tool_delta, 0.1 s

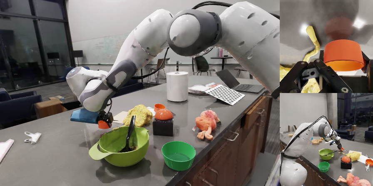R -208 365 764, 17 89 43, -93 -1 37, 61. Camera 401, -2 26 97, 100 6 0

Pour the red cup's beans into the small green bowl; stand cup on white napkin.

R481493454501502498460
